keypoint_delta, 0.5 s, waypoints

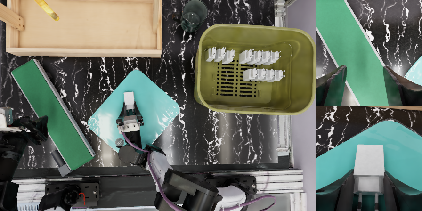R -84 720 15, -14 9 99, 99 -1 14, 36. L -354 572 -31, -2 59 81, 100 0 2, 51. Camera 741, 4 100 1, 100 -4 0

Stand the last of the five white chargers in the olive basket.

R513434505509524498485512498 L500500500495500500504500501
